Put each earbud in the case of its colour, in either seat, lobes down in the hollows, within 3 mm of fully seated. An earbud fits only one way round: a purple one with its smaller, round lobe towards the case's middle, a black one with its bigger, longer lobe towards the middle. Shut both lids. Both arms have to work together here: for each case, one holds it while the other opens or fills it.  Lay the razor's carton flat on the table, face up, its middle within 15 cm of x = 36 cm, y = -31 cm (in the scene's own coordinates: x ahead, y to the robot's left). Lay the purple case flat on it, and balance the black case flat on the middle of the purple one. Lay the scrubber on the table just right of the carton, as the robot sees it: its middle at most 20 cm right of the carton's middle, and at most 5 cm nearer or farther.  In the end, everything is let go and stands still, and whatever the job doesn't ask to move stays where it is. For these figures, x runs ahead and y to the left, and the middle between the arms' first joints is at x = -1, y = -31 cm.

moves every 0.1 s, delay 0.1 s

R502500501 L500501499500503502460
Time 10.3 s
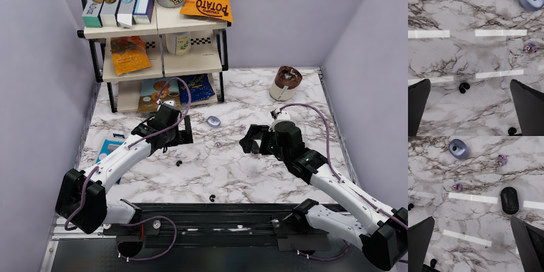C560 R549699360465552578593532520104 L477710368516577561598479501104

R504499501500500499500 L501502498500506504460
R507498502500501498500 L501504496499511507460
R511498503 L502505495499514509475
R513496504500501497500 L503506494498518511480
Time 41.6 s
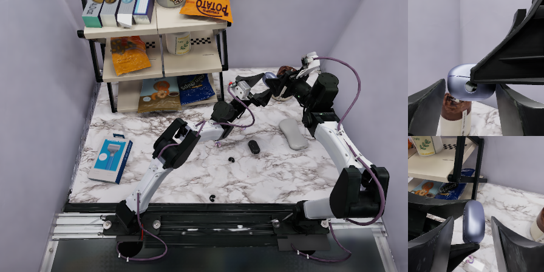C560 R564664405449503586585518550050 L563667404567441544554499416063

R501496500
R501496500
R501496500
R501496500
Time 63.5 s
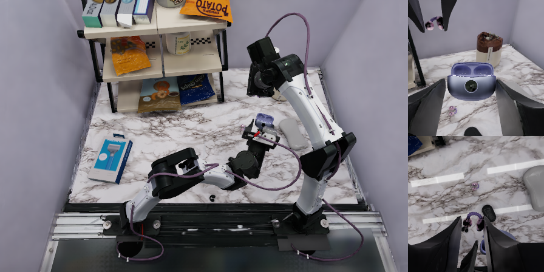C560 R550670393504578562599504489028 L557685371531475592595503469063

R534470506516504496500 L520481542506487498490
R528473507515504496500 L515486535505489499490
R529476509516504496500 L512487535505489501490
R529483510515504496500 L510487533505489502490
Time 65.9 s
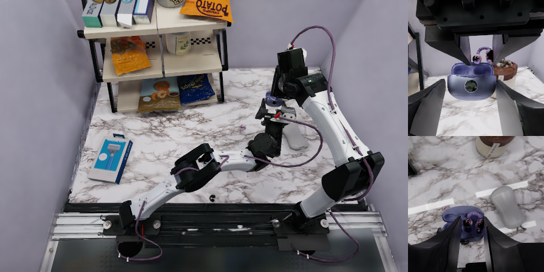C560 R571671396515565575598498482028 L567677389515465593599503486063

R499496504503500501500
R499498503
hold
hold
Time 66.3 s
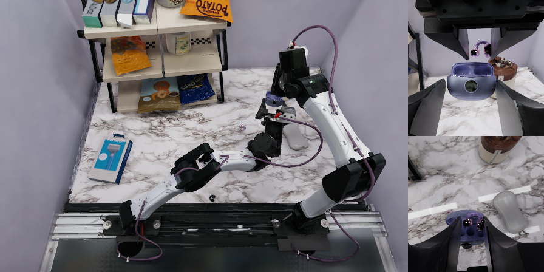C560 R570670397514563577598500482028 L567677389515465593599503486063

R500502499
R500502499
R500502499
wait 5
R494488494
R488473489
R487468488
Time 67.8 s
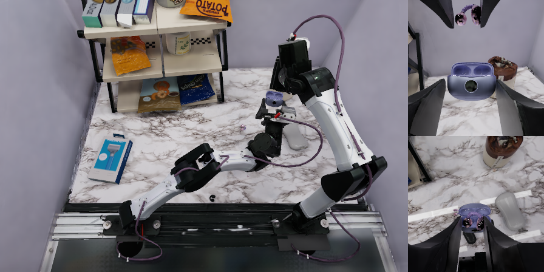C560 R567660394513560579599500483028 L567677389515465593599503486063

R507524507497502499500
R505510507
R504502509503501502500
R503502508503500502500
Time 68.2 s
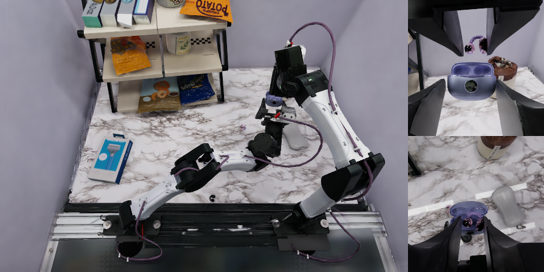C560 R568668394516564575598497482028 L567677389515465593599503486063

R504503507503500502500
R504503506502499502500
R503501506503498502500
R502498505503498502500
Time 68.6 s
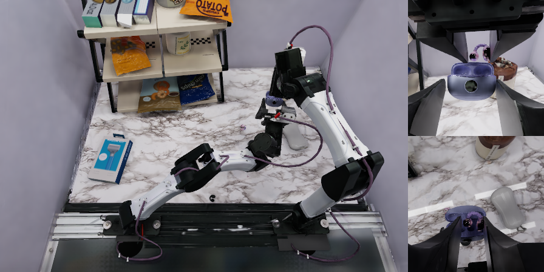C560 R570671396517564575598497481028 L567677389515465593599503486063

R501496504503498502500
R499494503503498502500
R499494502503498502500
R499494502502499502500
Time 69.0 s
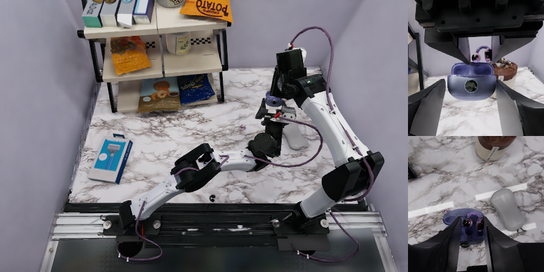C560 R571672396516564575598497481028 L567677389515465593599503486063

R499494501502499502500
R499494502
R499494501
R499495501
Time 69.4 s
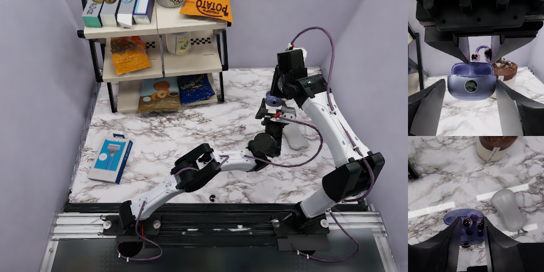C560 R571671396515563576598499482028 L567677389515465593599503486063

R500496501
R500497501
R500498501
R500498501
R500498501
hold
R500498501
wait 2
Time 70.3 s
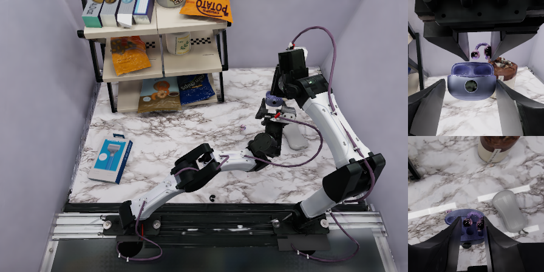C560 R570670396515563577598499482028 L567677389515465593599503486063

hold
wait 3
R501505498
R502508496
R501512494
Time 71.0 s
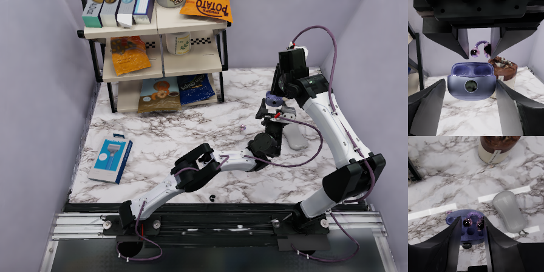C560 R570670397514562577598500482028 L567677389515465593599503486063

R501515491
R501517490
R500516491
R499515492
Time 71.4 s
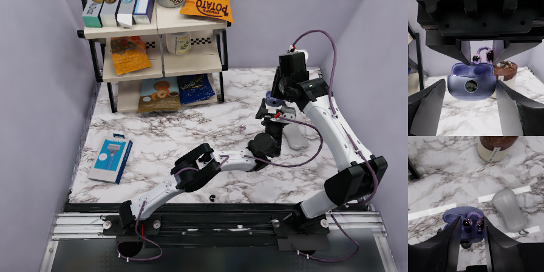C560 R571672395514562577598500482028 L567677389515465593599503486063

R498514492
R499511494
R500508496
R499508496
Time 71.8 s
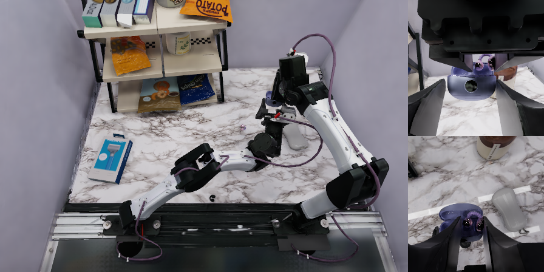C560 R571674394514562577598500482028 L567677389515465593599503486063

R499510495
R499511495
R499511494
R499511494
R499510494
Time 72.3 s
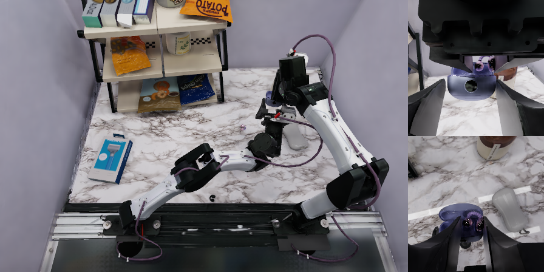C560 R571674394514562577598500482028 L567677389515465593599503486063

R499509495
R499509495
R499509495
R500508496
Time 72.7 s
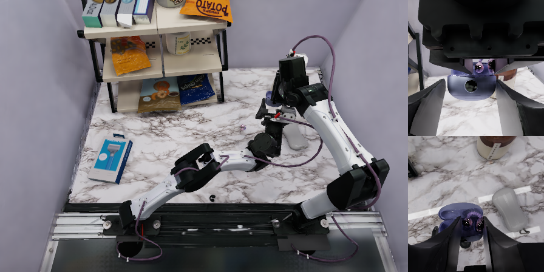C560 R571675393514562577598499482028 L567677389515465593599503486063

R500505497
R501503498
R501503498
R500503498
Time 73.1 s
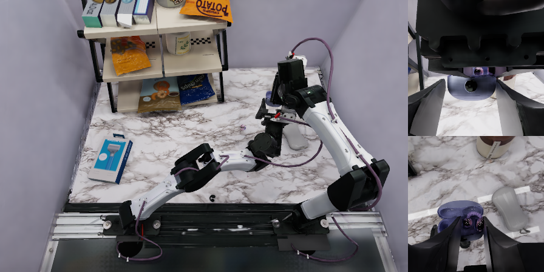C560 R571676393515562577598499481028 L567677389515465593599503486063

R500503498
R500503498
R500503498
R500503498
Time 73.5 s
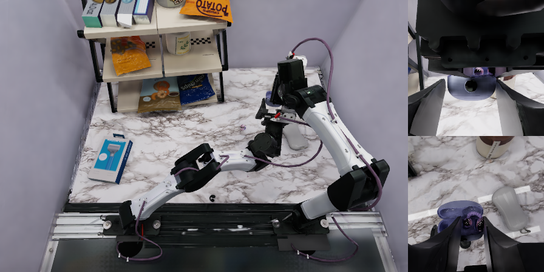C560 R571676393515562577598500481028 L567677389515465593599504486063

R500503498
R500502499
R500502499
R500502499499499499514
R501501499499499499506
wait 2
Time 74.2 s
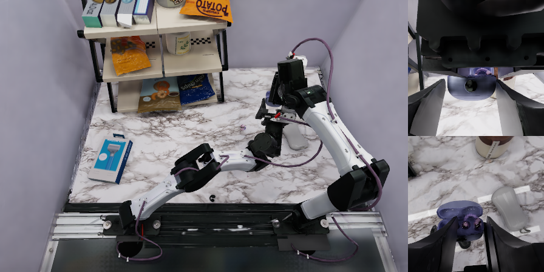C560 R571676393516562577598499481034 L567677389515465593599504485063

R500498500
R500496499
R500490499
R500484498
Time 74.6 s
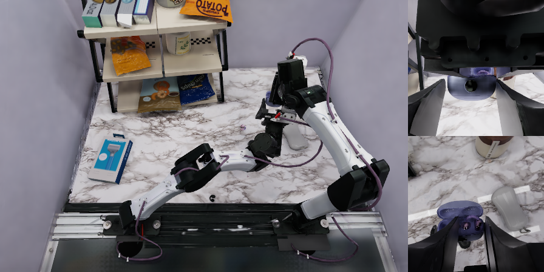C560 R571676393516562577598499481034 L567677389515465593599504485063

R499475496
R497469496
R495468501500504502500 L492501496499498500490
R494473505499510504500 L486503491498497501490
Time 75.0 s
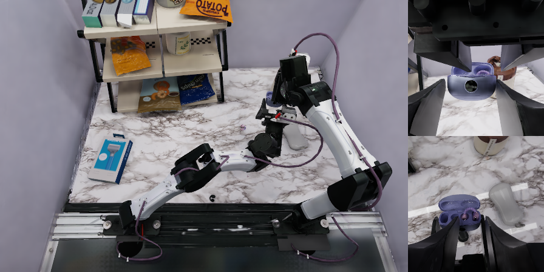C560 R571668390515563576598498482034 L567677389515465592599503485063

R495483509496517505508 L477504484496494502490
R497493510495523506508 L467502479494492503490
R500500509494527508506 L461490473494490501490
R503505508495530509500 L457481470494489499490
